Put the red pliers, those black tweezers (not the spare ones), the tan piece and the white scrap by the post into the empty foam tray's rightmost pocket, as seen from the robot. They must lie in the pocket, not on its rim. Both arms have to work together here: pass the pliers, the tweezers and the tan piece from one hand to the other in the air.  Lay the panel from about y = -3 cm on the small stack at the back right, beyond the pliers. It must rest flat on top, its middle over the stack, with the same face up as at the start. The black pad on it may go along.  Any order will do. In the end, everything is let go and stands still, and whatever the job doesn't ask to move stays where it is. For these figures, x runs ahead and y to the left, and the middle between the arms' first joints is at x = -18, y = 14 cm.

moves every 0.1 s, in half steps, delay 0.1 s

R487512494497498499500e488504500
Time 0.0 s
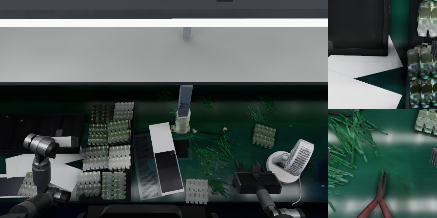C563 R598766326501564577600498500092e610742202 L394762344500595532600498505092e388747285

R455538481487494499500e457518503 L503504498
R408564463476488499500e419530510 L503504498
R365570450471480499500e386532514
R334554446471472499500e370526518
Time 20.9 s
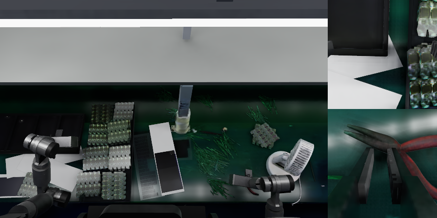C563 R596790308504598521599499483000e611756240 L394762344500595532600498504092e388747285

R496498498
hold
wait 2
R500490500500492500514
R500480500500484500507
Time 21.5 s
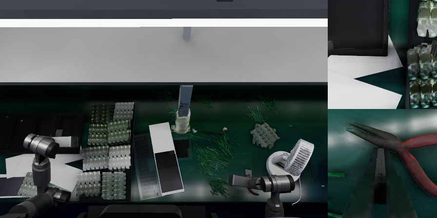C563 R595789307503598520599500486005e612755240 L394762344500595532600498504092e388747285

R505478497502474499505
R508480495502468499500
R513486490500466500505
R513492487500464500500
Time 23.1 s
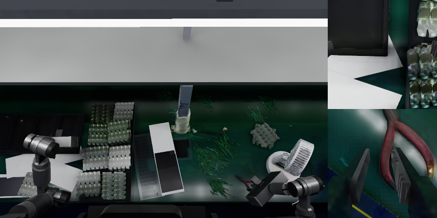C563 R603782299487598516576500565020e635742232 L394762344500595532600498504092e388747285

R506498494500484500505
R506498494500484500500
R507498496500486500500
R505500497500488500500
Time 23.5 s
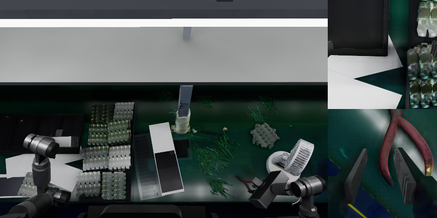C563 R604782298485598515568500573025e637740231 L394762344500595532600498504092e388747285

R504500495500490500500
R504498495500490500500
R504498495500490500500
R504498495500490500500
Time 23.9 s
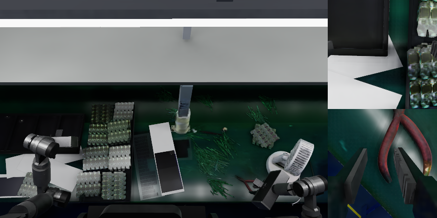C563 R605782297484598514563500578025e639739230 L394762344500595532600498504092e388747285

R505500497500490500500
R505500497500490500500
R504498495500492500500
R504498495500492500505
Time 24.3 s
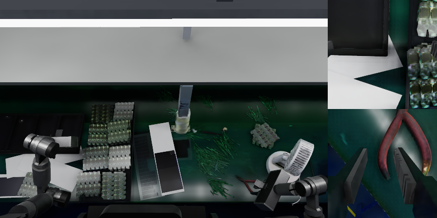C563 R606782296483598512557500582025e641737229 L394762344500595532600498504092e388747285

R505498497500490500505
R505498497500490500500
R502500496500490500500
R501500497500494500500
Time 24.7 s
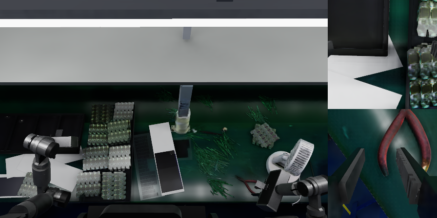C563 R607781296482598511551500586029e642736229 L394762344500595532600498504092e388747285

hold
hold
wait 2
R503508501
R504514500
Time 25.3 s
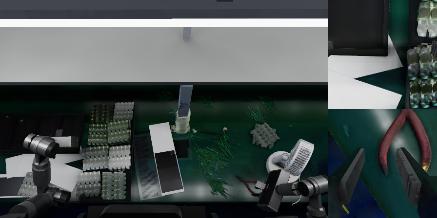C563 R607782296482598511550499587029e642736228 L394762344500595532600498504092e388747285

R503516498
R503516498
R503514498
R503512498
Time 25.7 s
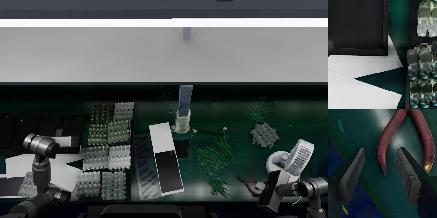C563 R608785295482598511550499587029e641735226 L394762344500595532600498504092e388747285

R503510501
R503510501
R502506499
R502506499
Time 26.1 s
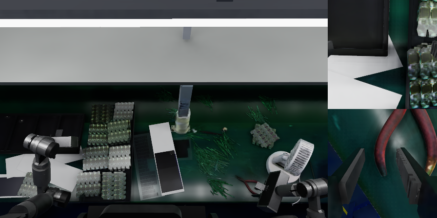C563 R609787295482598511550499587029e641735224 L394762344500595532600498504092e388747285

R500508500
R500508500
R500506500
R500506500
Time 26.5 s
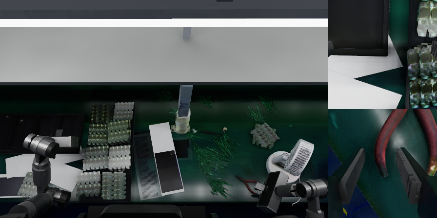C563 R609788295482598511550499587029e641735224 L394762344500595532600498504092e388747285

R500506500
R500506500
R500506500
R500506500
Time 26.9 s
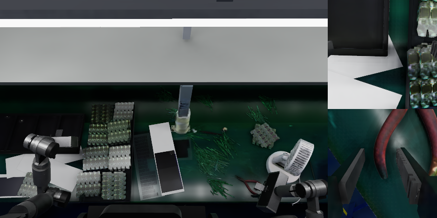C563 R609789295482598511550499587029e640736223 L394762344500595532600498504092e388747285

hold
R500502500
R500504500
R500506500
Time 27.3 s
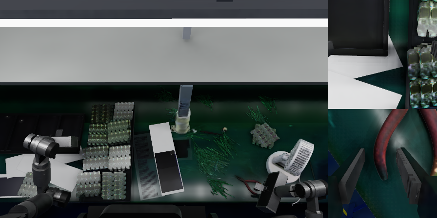C563 R609790295482598511550499587029e640736223 L394762344500595532600498504092e388747285

R500504500
R500504500
hold
hold
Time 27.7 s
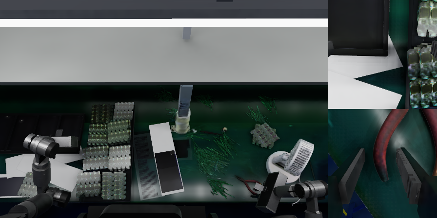C563 R609791295482598511550499587029e640736222 L394762344500595532600498504092e388747285

hold
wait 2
R500502500500500500492
R500502500500498500492
R500500500500498500474
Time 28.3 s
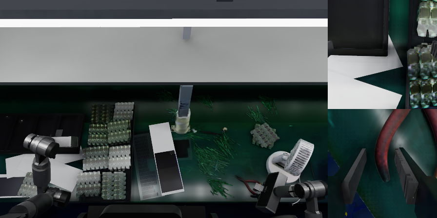C563 R608791295481598511549500587024e640736222 L394762344500595532600498504092e388747285

R502500503500500500476
R501500502500500500485
R503500501499500498489
R503502501499502498489
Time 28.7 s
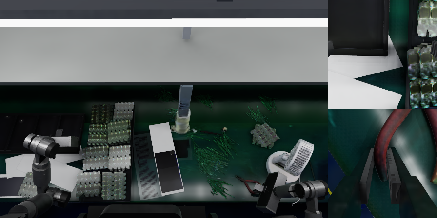C563 R608791295482598510549500587012e640736223 L394762344500595532600498504092e388747285

R500502500500500500489
R500488500
R501476502
R501476502
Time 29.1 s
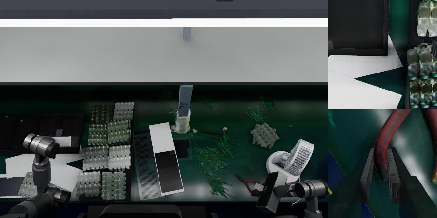C563 R608789295481598510549500587012e640736224 L394762344500595532600498504092e388747285

R498476497
R494476490
R491476489
R491476489
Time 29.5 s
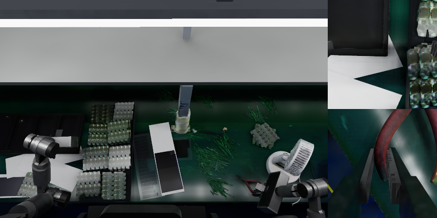C563 R607784293481598510549500587012e641735225 L394762344500595532600498504092e388747285

R491474489
R493482493
R499492498
hold
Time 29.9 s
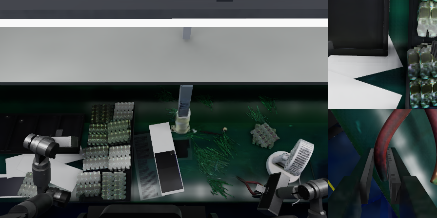C563 R606781292481598510549500587012e642735226 L394762344500595532600498504092e388747285

hold
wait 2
R492502503501502502490e495506503
R473508514500502507490e485520514
R445514529500502514490e471536532
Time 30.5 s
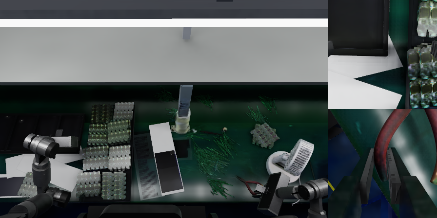C563 R604781293480597510550501587012e640737228 L394762344500595532600498504092e388747285

R417514545499502522490e455550549
R389512557500498526490e440558566
R364504569502494529490e427560583
R342492575502490529490e417554601
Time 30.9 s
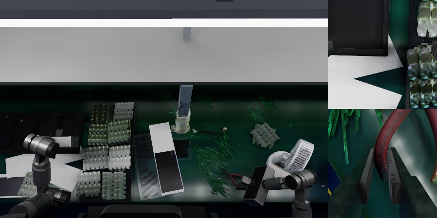C563 R582784304463592510548510587012e628747242 L394762344500595532600498504092e388747285

R327478577503484527490e407544619
R319462573503476524490e400528631
R317448565504472518490e397508637
R321438553508470509490e398488635
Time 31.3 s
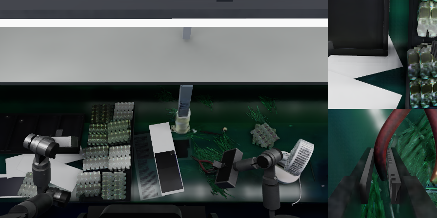C563 R545777319446584504532516593012e609753266 L394762344500595532600498504092e388747285

R334434540511468503490e399472629
R353436525512468497490e404458614
R376442516514470492490e413450599
R398450510515474490490e425448580
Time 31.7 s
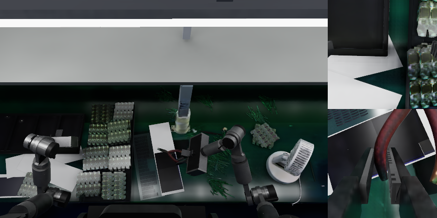C563 R513765325447585498510508599012e590747289 L394762344500595532600498504092e388747285

R420460505513480490490e439452561
R446472501511486491490e455462542
R469482500508492495490e474476523
R488492500e489490509
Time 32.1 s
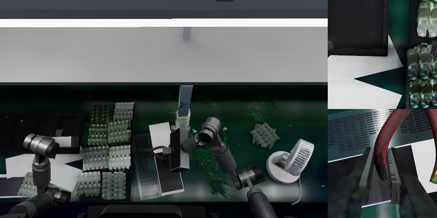C563 R501758326452588500499500600012e580740300 L394762344500595532600498504092e388747285

hold
hold
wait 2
L508502502500504500500e503500501
L536504506501518497500e514502503
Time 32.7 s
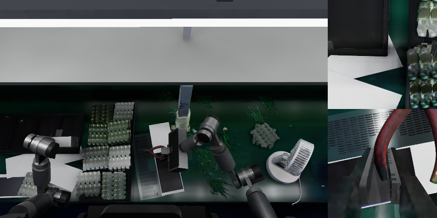C563 R501758326453588500499500600012e579739300 L395762344501595532600498503092e390747285

L572508509499536494500e529502505
L605508510498552489500e544502510
L635504508501564487500e553500509
L659498505507574484500e560500510
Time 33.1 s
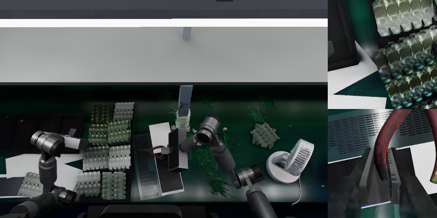C563 R501758326453588500499500600012e579739300 L416764346518594528594492467092e397748286

L672488496510580482500e567496510
L680476487513582480500e572492509
L681466477517582478500e574490508
L673456468520578476500e570488506
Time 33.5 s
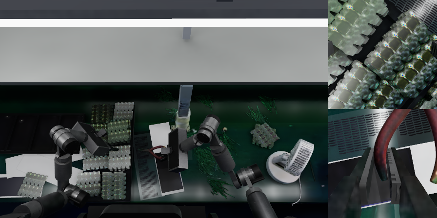C563 R501758326453588500499500600012e579739300 L458759343548586516550488414092e413746288

L657450461522570475500e564486505
L637450459521562477500e556484503
L610454462519550481500e547484504
L580462469514536484500e537488503
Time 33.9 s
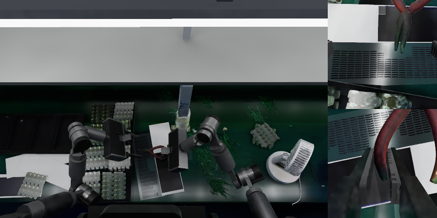C563 R501758326453588500499500600012e579739300 L482750335564577505511497401092e422744289

L547476480508522490500e522492501
L517490494502508496500e508496502
L503498498
hold
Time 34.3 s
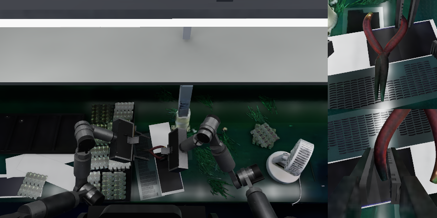C563 R501758326453588500499500600012e579739300 L488747333567574501502500400092e426742289

hold
hold
L500512500500500500460
L498524501500500500460
L497528499500500500460
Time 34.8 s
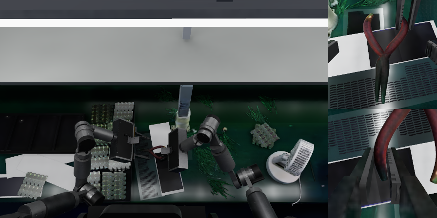C563 R501758326453588500499500600012e579739300 L488749333568574501501500400069e426743288

L499528498500500500469
L499526498500500500482
L498522501500500500493
L498516501500500500488
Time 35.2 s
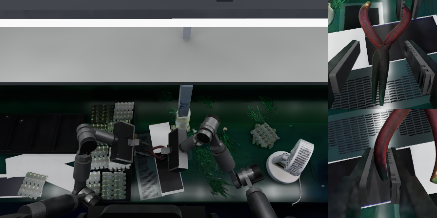C563 R501758326453588500499500600012e579739300 L488754333568573501501501400040e424746286

L499510498500500500490
L499506498500500500465
L500502500500500500468
L500500500500500500479
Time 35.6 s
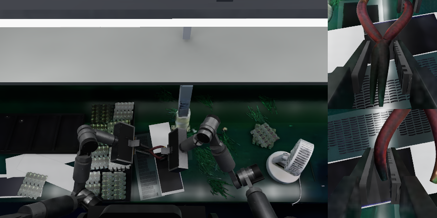C563 R501758326453588500499499600012e579739300 L488755333568573501500501400017e423746285

L500500500498498501484
L500500500498498501484
L498500501500500500484
R500500500500500500514
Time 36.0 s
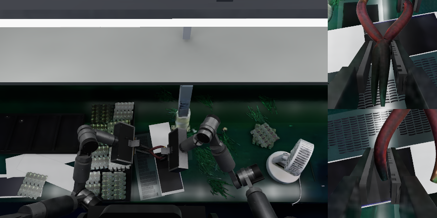C563 R501758326453588500499500600012e579739300 L488755333568574501501501400017e423746285

R500500500500500500512
R500500500500498500507
L500500500500500500485
L500500500500500500485
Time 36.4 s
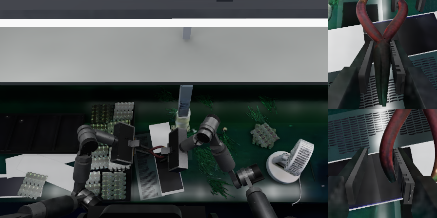C563 R501758326453588500500500600023e579739301 L488755333568574501501500400015e423746285

L500500500500500500485
R503490501500500500509 L494494501
R503478501500500500509 L487488501
R503472501e481488507 L484484501
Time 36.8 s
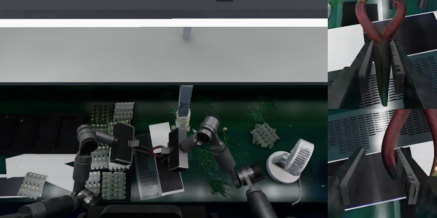C563 R501756326453588499499500600032e578737302 L486754333567574501501500400015e423746285

R503470501e479488508 L483484499
R502470499 L483484499
R503472501 L484484501
R503484501 L491490501
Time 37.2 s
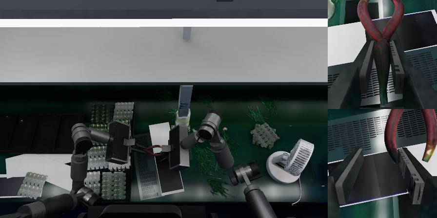C563 R502750326453588499499500600032e576736303 L483752333567574501501500400015e422745287

R500494500
hold
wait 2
L497502511499492498490e500502496
L487506543496472490490e498512482
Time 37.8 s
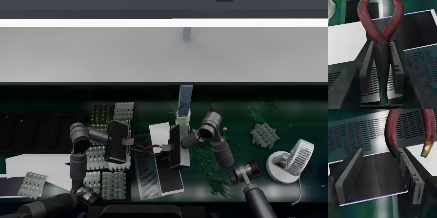C563 R502750326453588500499500600032e575735304 L482751335569573504507499400014e422746285

L462512587497446483490e494522464
L423524619495424480490e492530449
L371540633495408480490e490532435
L312558629497398483490e490532424
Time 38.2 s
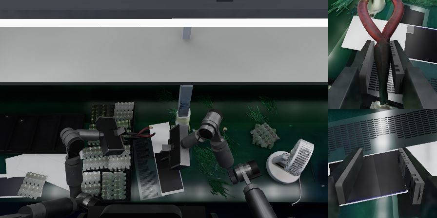C563 R502750326453588500499500600032e575735304 L466755358567564537553493416014e421750277

L260570603499394491490e491530418
L227572562501398502490e492524420
L225564516504410510490e493518424
L251546483504424514490e495512432
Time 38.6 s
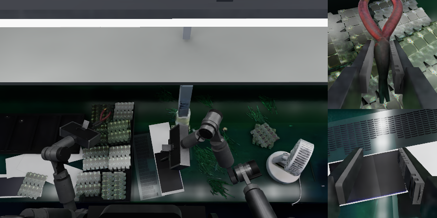C563 R502750326453588500499500600032e575735304 L411769373525562575596493474014e419756262

L306528465504444514490e496508448
L385514470504468510490e499504468
L457506487500488504490e500502486
L492502498
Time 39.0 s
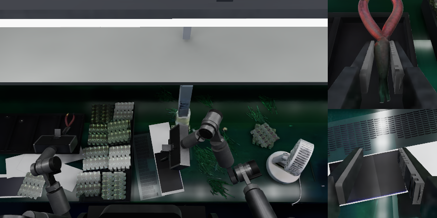C563 R502750326453588500499500600032e576735304 L384773367499561579600500502014e418757253

hold
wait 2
R534524535500504493500e523498507
R616574607500514477500e573496516
R689606648498522466500e611492516
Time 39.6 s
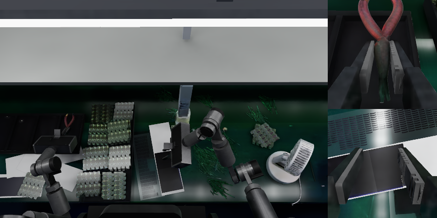C563 R512757335460592501503500600032e581734305 L384773367499562579600500502014e418757253

R673584616497518473500e593490510
R583536550499508487500e544494503
R517506508
hold
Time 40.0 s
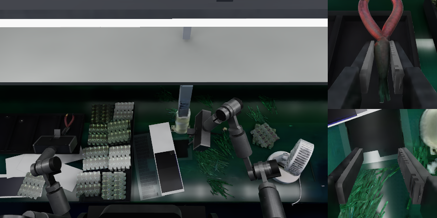C563 R534767350472596502511501599032e594733307 L384773367499561579600500502014e418757253

hold
hold
R514510515e509500499
R556530548500504496500e530492503
R605548578499508491500e551484506
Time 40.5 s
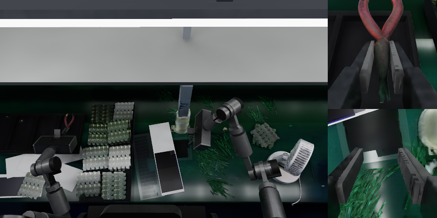C563 R538770354473596502511501599032e597732307 L384773367499561579600500502014e418757253

R638558589498508489500e560480505
R639554576498508489500e554480504
R598534547500506493500e538486500
R541512517e516494499
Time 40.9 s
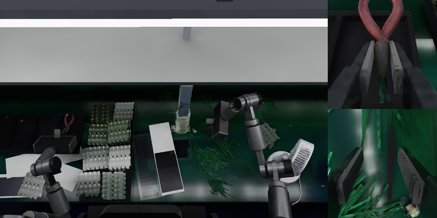C563 R565781369480598503517501599032e606729308 L384773367499561579600500502014e418757253

R508502502
hold
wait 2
R500508500 L500512500
R500516500 L500524500
